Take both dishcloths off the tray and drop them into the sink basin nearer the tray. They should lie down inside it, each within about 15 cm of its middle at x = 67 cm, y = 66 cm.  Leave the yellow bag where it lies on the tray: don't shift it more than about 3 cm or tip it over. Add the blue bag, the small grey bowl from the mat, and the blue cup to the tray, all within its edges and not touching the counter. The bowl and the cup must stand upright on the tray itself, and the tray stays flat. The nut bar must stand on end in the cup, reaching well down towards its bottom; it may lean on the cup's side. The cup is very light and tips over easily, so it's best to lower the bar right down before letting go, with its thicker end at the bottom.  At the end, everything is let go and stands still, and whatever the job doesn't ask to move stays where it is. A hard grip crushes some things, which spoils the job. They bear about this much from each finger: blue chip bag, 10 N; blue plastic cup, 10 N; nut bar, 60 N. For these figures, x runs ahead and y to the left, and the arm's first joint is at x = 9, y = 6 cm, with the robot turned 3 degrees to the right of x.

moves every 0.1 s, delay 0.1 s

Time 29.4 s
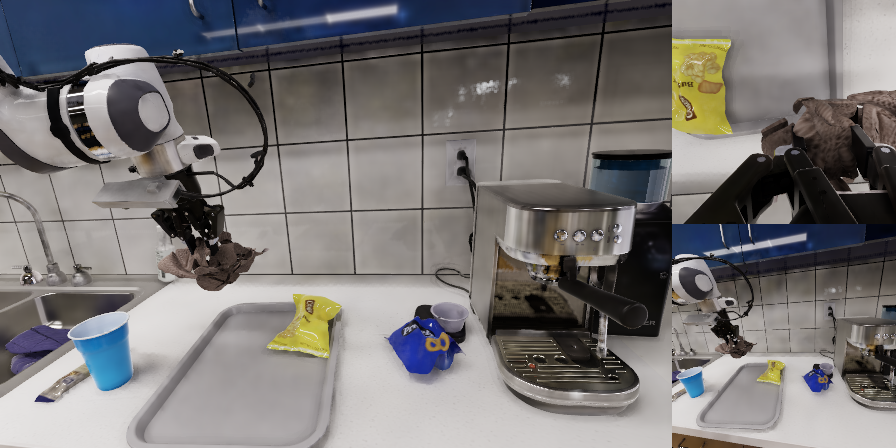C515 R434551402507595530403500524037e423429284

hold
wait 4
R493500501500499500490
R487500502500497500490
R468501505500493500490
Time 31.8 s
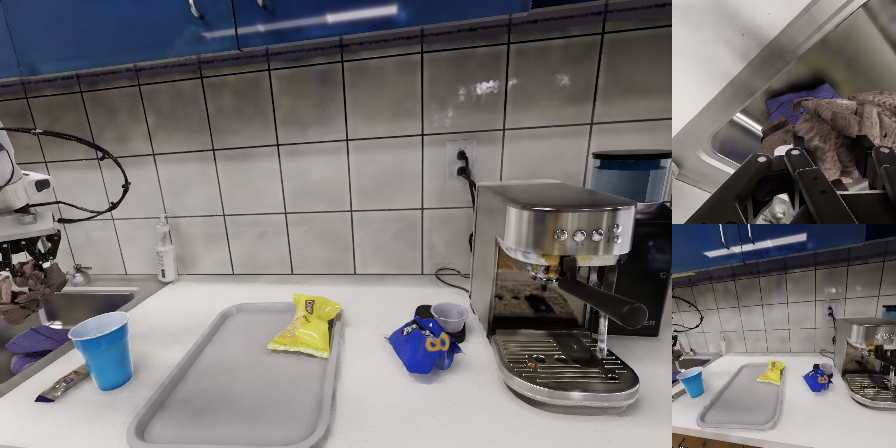C515 R336561408477593528422500437036e399440307

R426544510502474502490
R441556513502481502490
R453564515501486502490
R467568516501492501490
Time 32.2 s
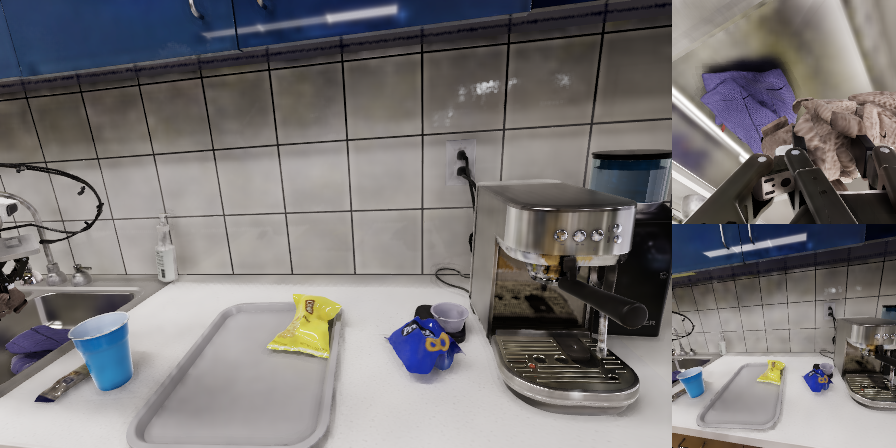C515 R314573408469592523440500420036e392450318

R475567516501495501490
R482552514502497501490
R487538512502497501490
R492519510502498500540
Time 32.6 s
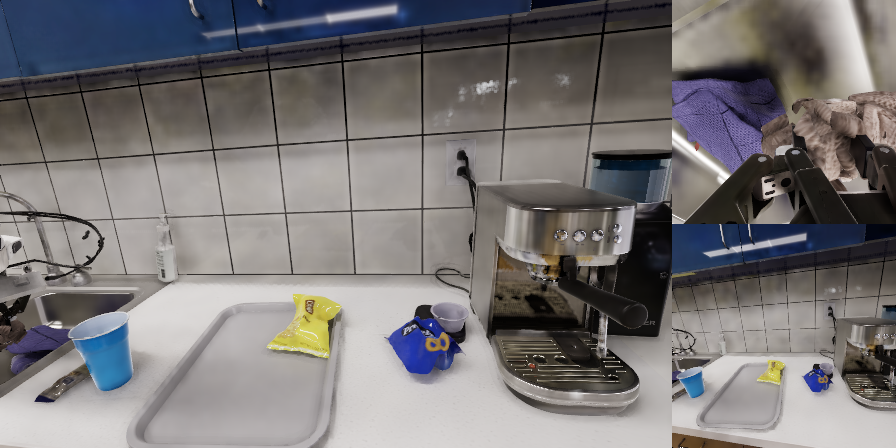C515 R308593410467592521443499418036e386463328

R496506508502498500540
R498499506502498500540
R500497504502498499540
R501498503501498499534
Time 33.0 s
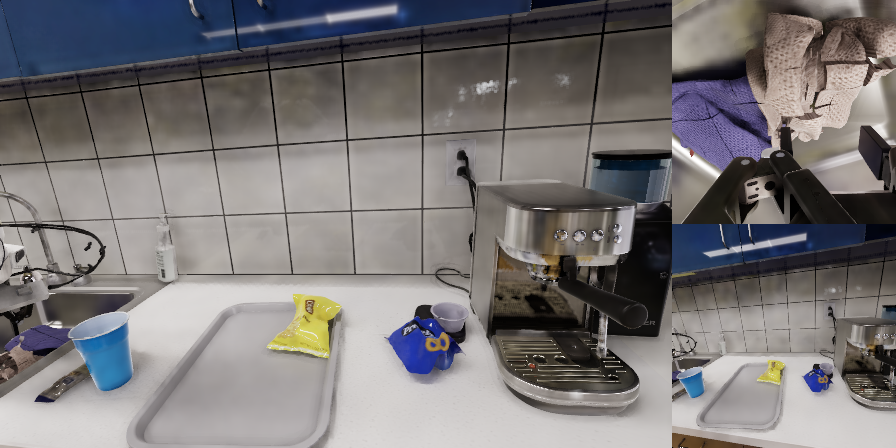C515 R306596412467592522443499418057e384467331

R502500501501498499526
R503500501501498499517
R503501500500499499508
R502500500
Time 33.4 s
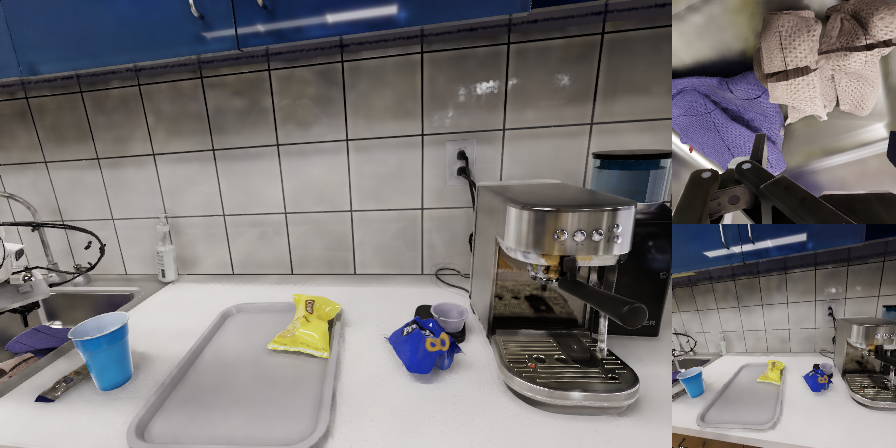C515 R306596412467592522444500417087e384467331

hold
hold
hold
hold
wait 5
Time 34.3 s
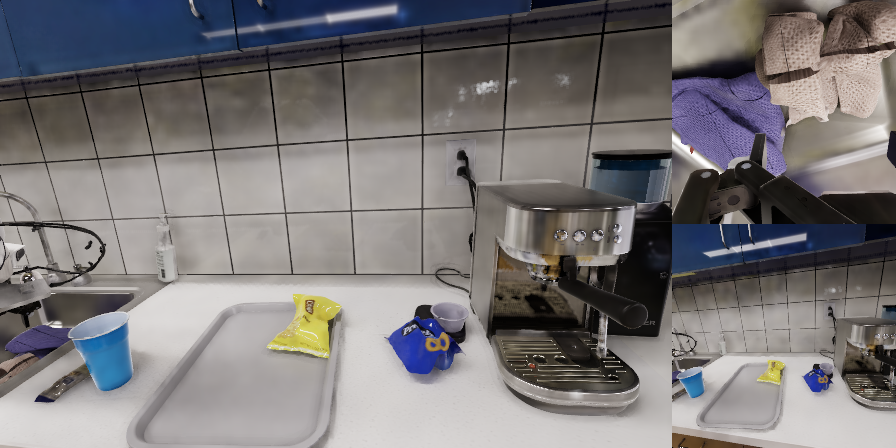C515 R306596412467592522444500417087e384467331

hold
R502493499
R503488498
R509471494500502500500
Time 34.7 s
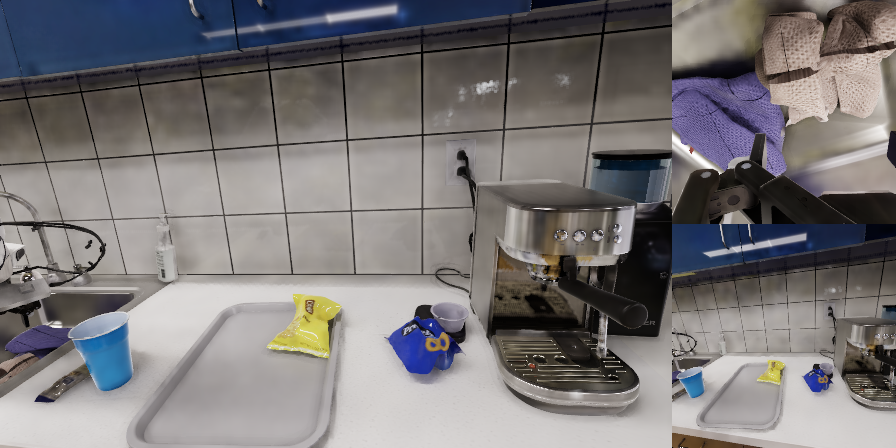C515 R306596412467592522445500417087e384467330

R515455490499503499500
R528439481495512498500
R539429472492521496500
R547431465489530495500
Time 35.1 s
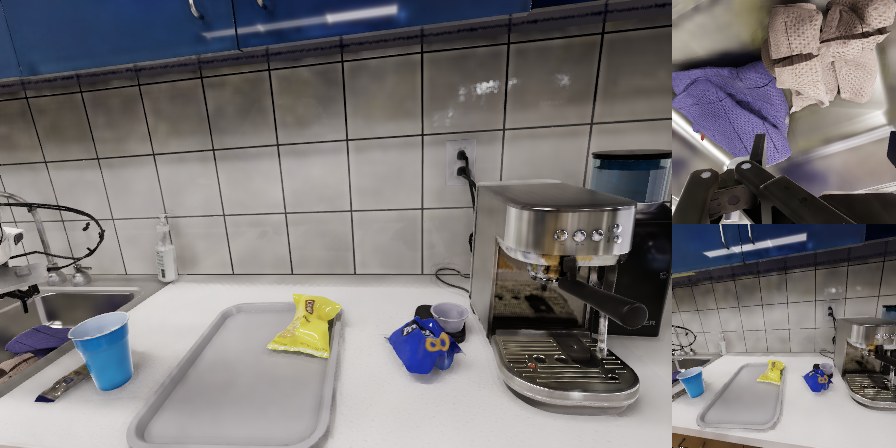C515 R308585413469592522440499420087e386460325

R550438460487536494500
R549450459486539494500
R548460461486540493500
R547470465487540493500
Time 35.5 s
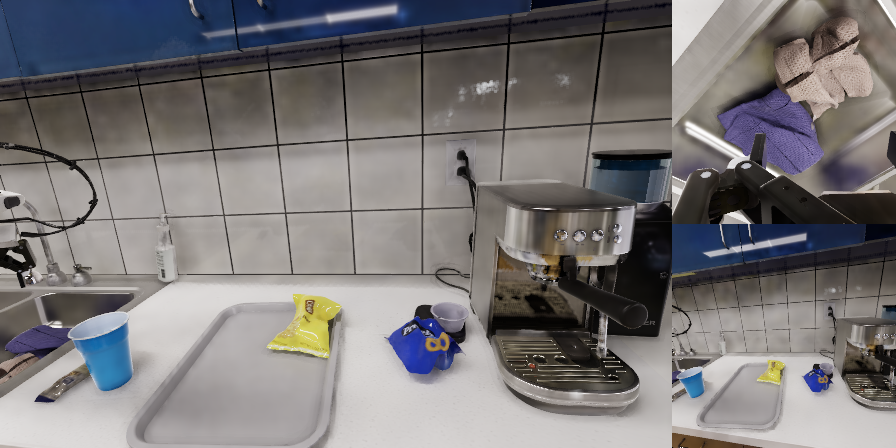C515 R320566405481597518417494444087e389446311

R546475469489541492500
R544483473493541491500
R541488475495541491500
R538496476499541490500
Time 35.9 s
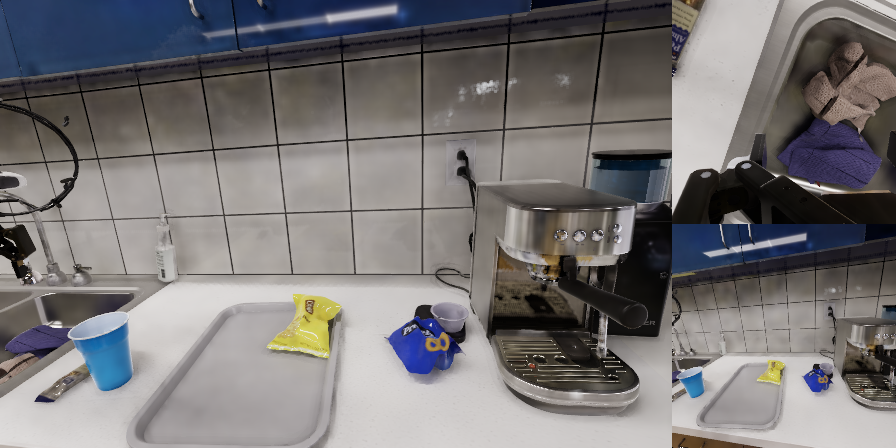C515 R332558398494599510402496483087e393439303

R536501477501541489500
R535507479504541488500
R533510480506541488500
R531514482509540487500
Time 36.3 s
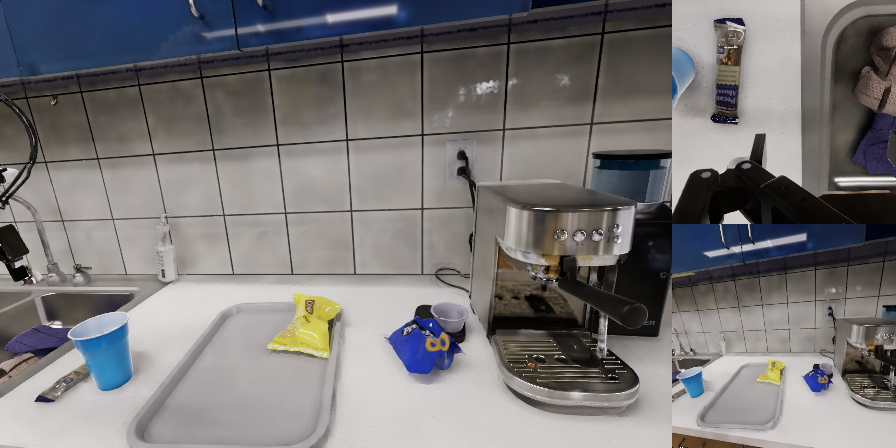C515 R342558393509599509403507524087e394437299

R529517484510539486500
R527520486512538485500
R526524488513538485500
R524529491514537484500
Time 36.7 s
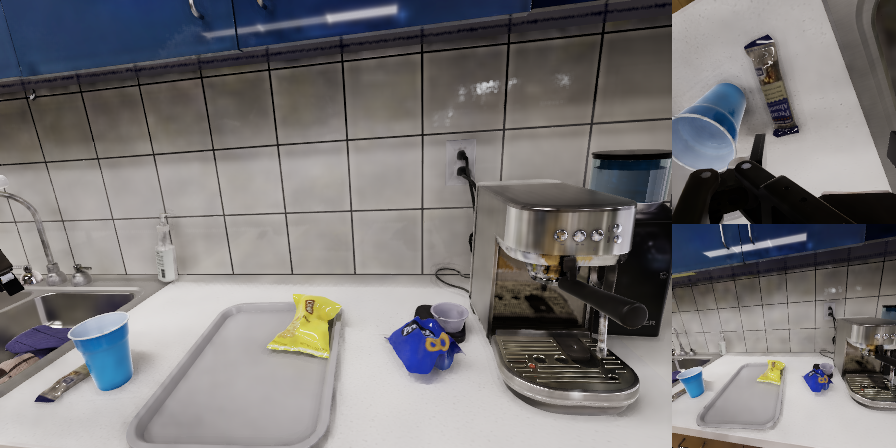C515 R350562388527596509422516561087e392438298

R523533493515537483500
R522535496515536482500
R519536499516535481500
R517537502517534480500
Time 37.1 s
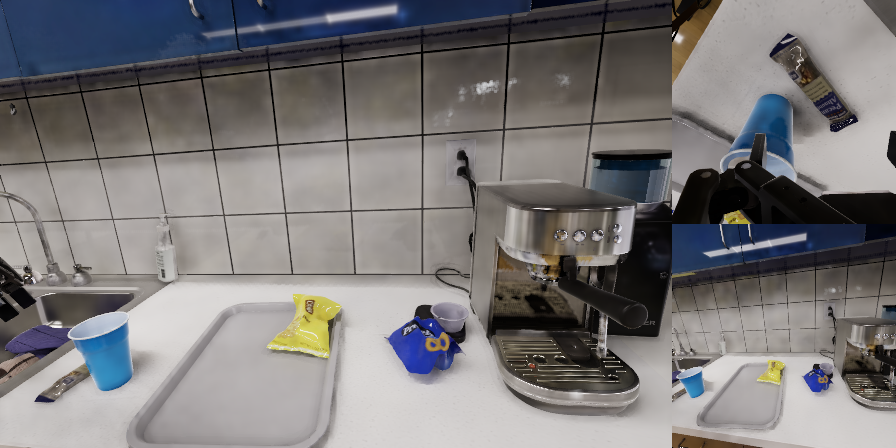C515 R358570383545589506454517587087e385441300

R516538504517534479500
R514537505517531479500
R512536505516529481500
R507530505512522485500
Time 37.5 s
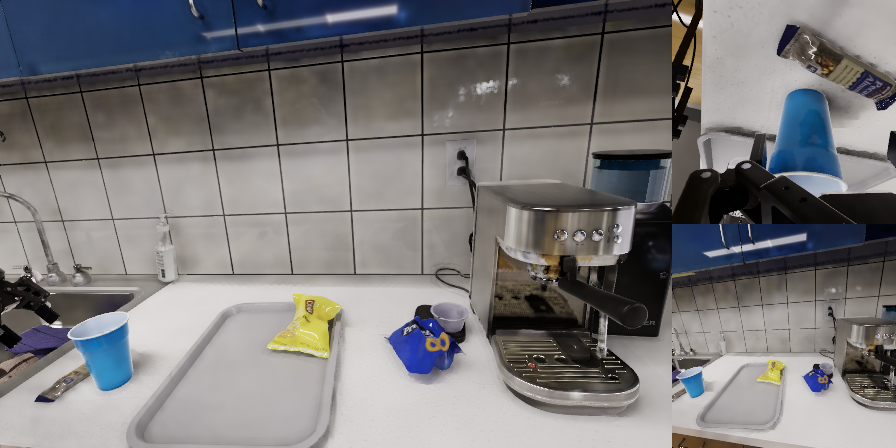C515 R364579381562578499489510599087e374450304

R504524505509516489500
R500516505506510494500
R498510504504506497500
R497507503503503499500
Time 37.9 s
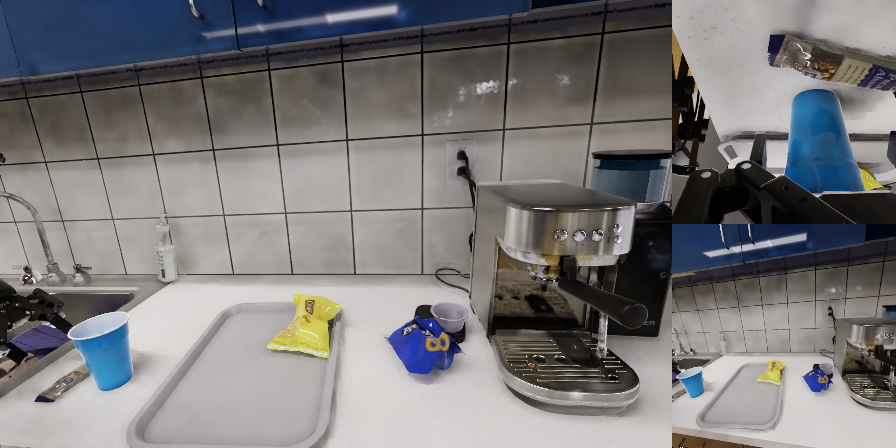C515 R366584381570571495505502600087e367458307

R497505502
R498506501
R498506500
R498506500
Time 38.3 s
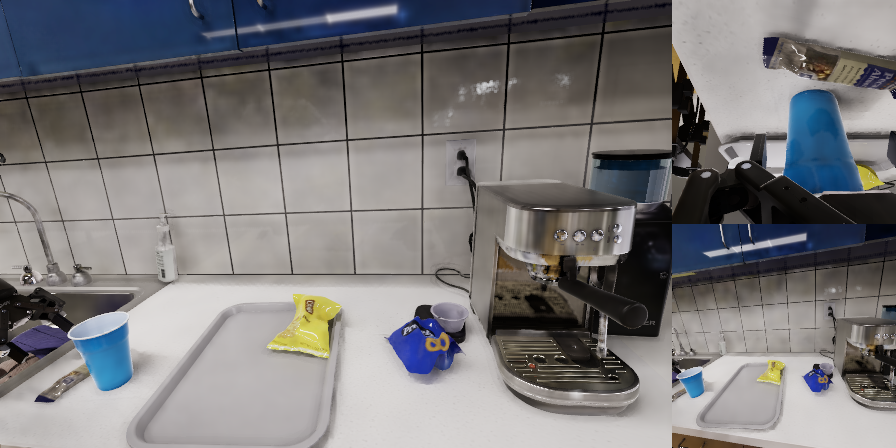C515 R366584382570571495507501600087e366459307

R498506500
R499504500
R499502501
hold
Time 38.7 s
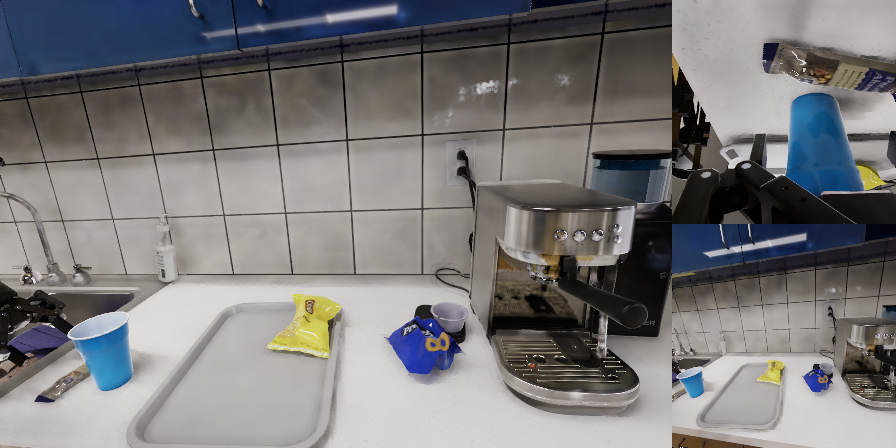C515 R366586382571570495508500600087e366460308

hold
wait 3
R507503500
R513505501
R526509502
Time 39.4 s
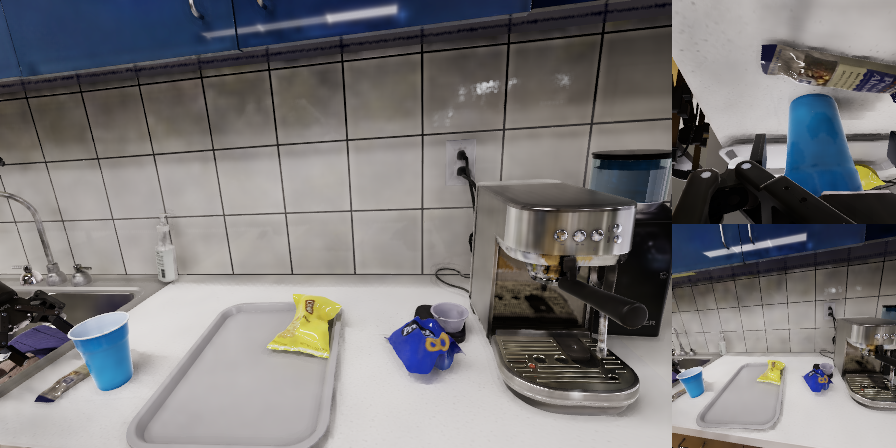C515 R366586382571570495508499600087e366460308

R538512503
R545510501
R548506500
R543501498
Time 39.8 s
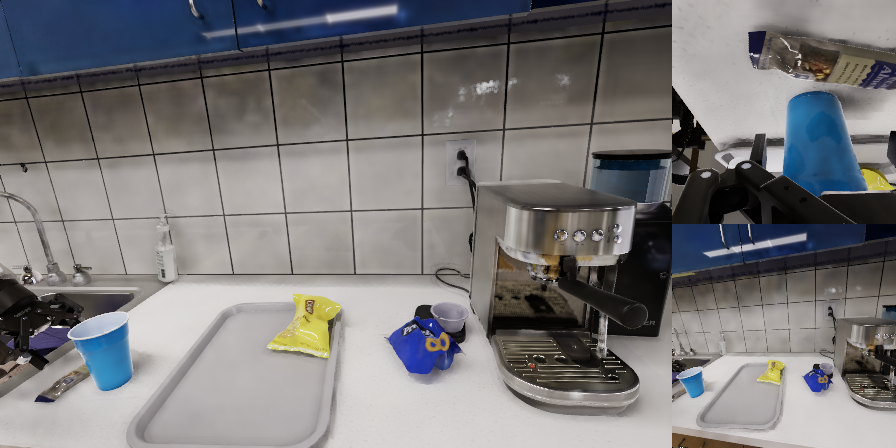C515 R375590383570571493511499599087e367460310

R537497496499497500500
R529494494499496501500
R524493495499496501500
R517492495499496502500
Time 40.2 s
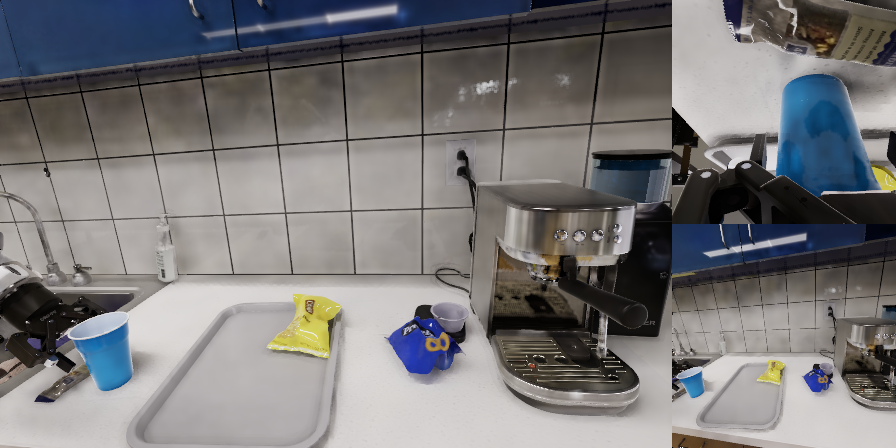C515 R384591383571570492511499599087e369459311

R511492496499496502500
R508493497499496502500
R506493498499496501500
R506493498499496501493
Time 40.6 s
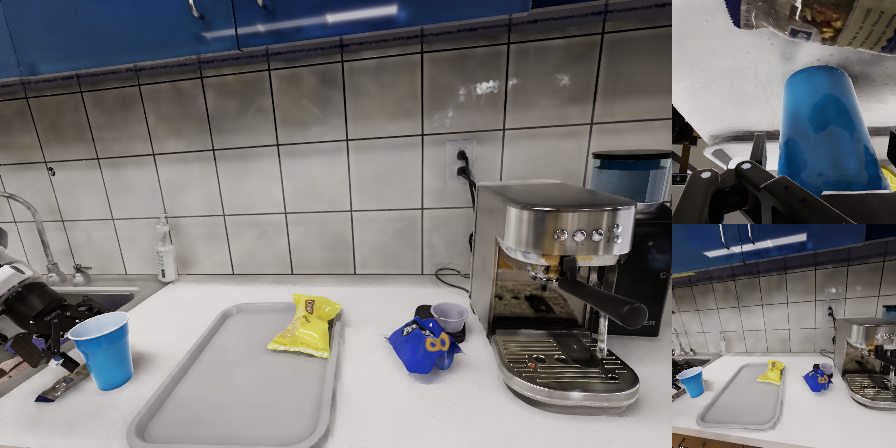C515 R386591383571570492511499599087e370458310

R506494498499496501493
R506494498499496501495
R504495498
R502497499
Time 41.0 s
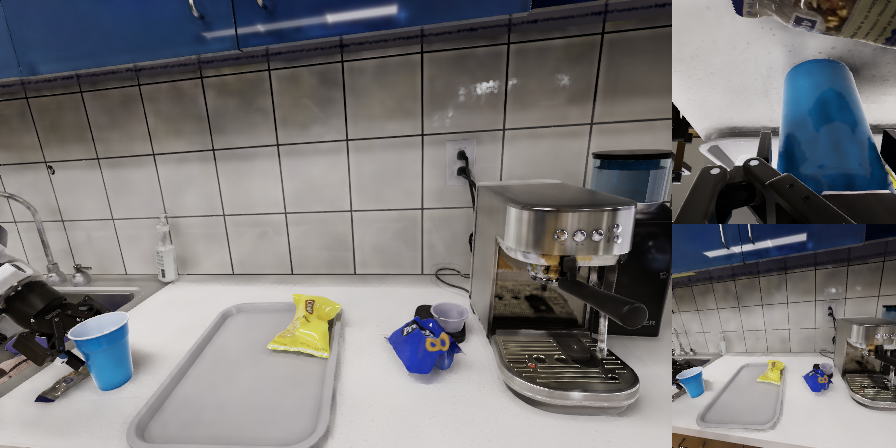C515 R388590382571570494508500600079e371456310

hold
hold
hold
hold
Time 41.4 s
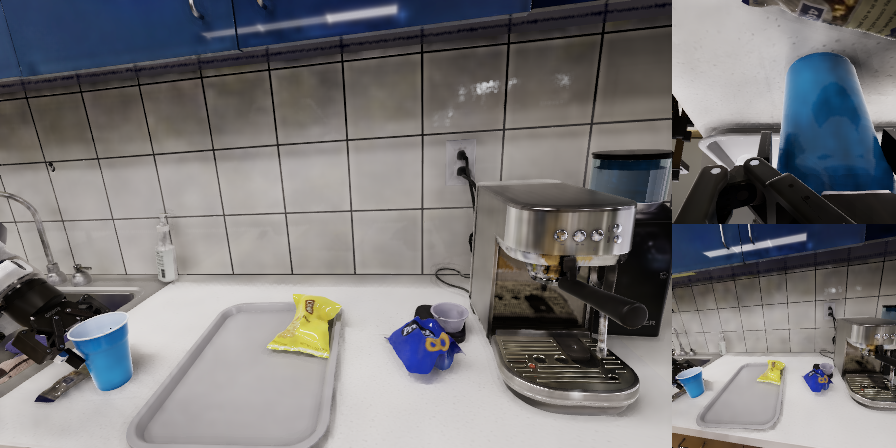C515 R388589382570571494507500600079e372455309

hold
hold
hold
hold
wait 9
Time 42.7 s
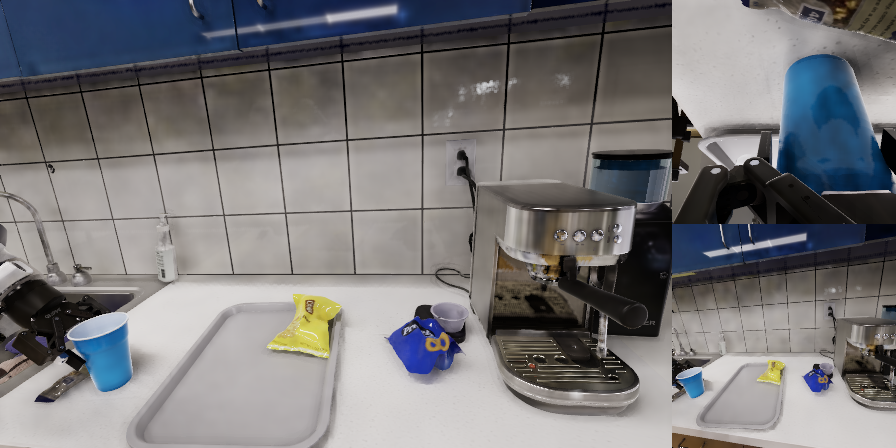C515 R388590382571571495507500600079e372455309

hold
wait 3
R504500498
R508501497
R509495497
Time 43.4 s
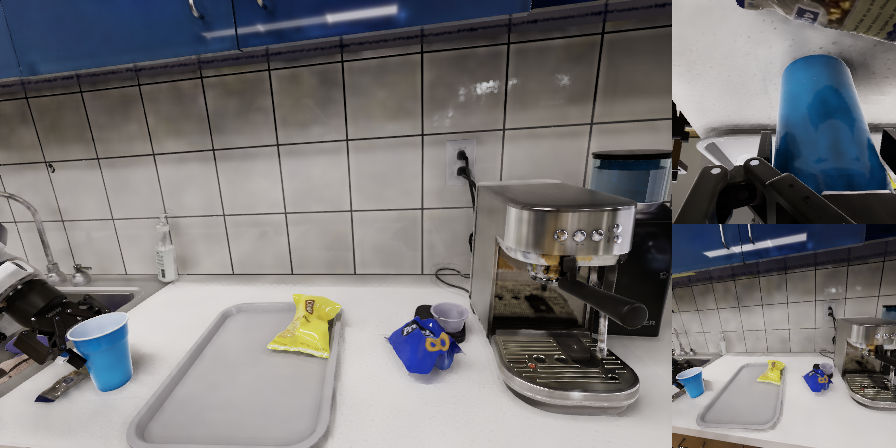C515 R388590383571571495507500600079e372456309

R510490496
R508477495
R506465493
R512457494
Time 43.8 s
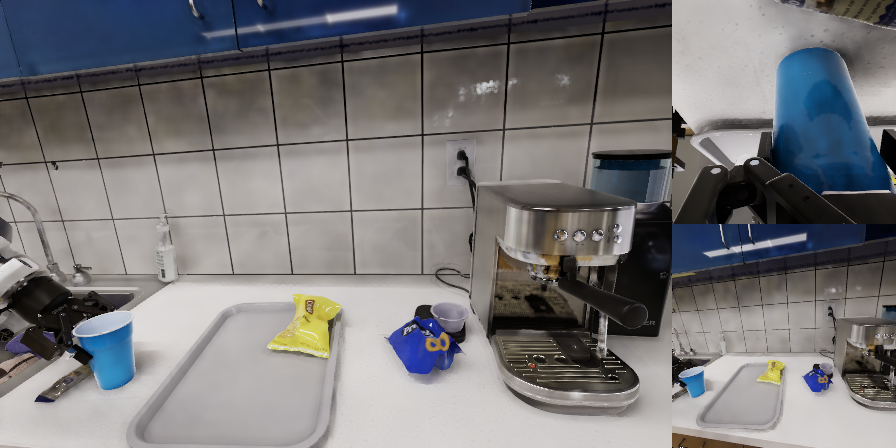C515 R390588384571570495508499600079e373455309

R519453495
R538463501498500502500
R554474505498500502500
R566485509497500502500
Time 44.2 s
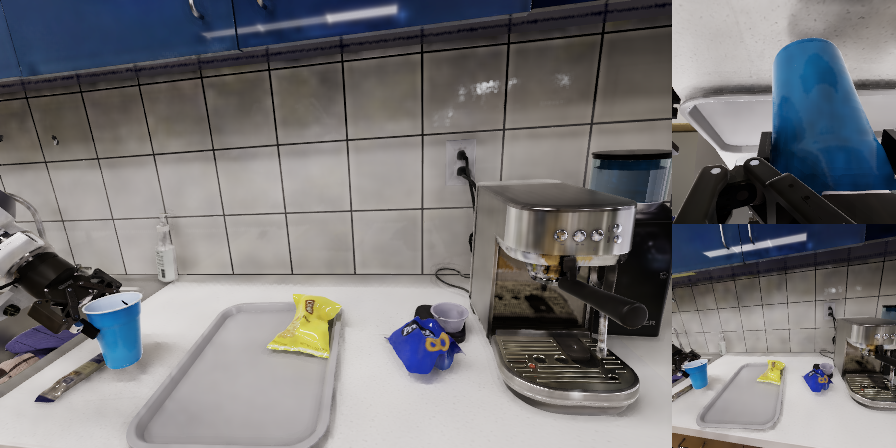C515 R396577388572569496507497600079e377450307

R570494513497500503500
R570498515498500504500
R568499517498499504500
R565500518499499504500
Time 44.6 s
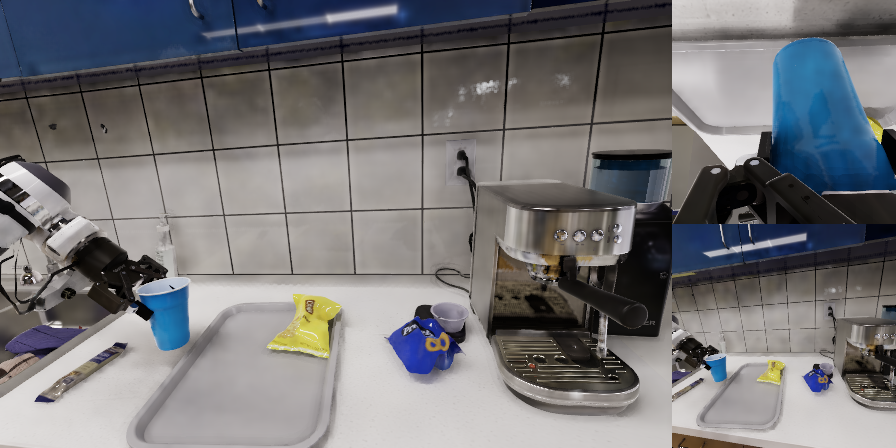C515 R418574394573568495509499600079e384448310

R563502519499499503500
R552510515499499503500
R541519512
R523530507
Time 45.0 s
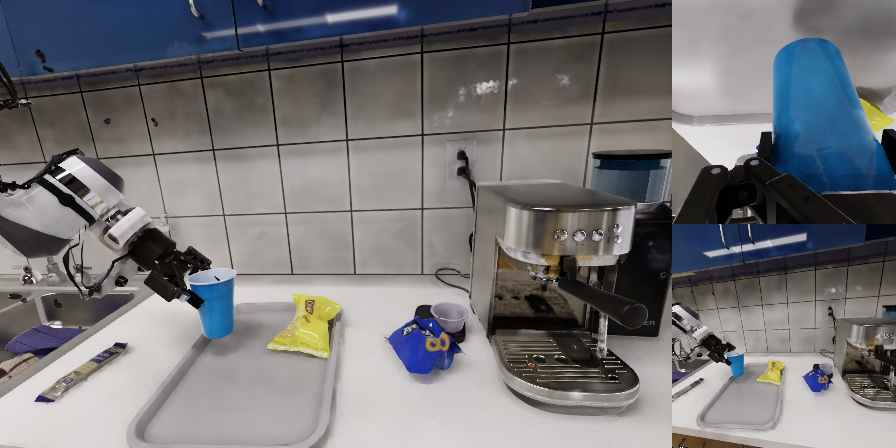C515 R437574400571570494510499600079e389449315

R510537504
R502535503
R497531503
R494525503
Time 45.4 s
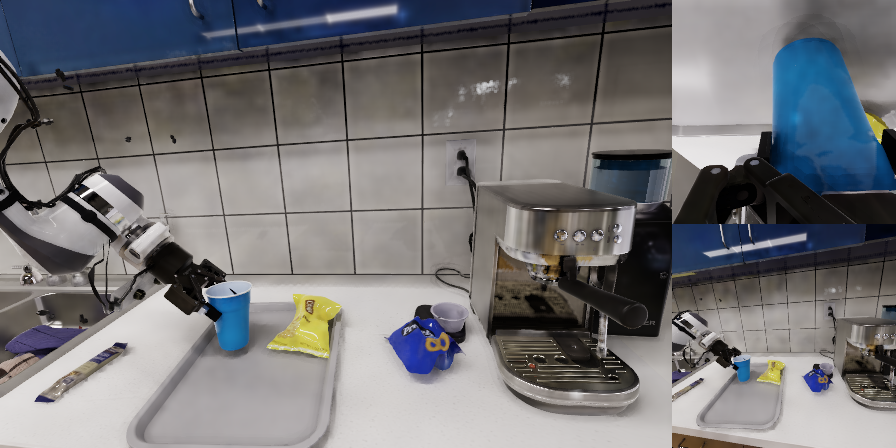C515 R442583401571570495507500600079e388453320

R493521502
R494515501501502502500
R495511500501503503500
R496508500501503503500
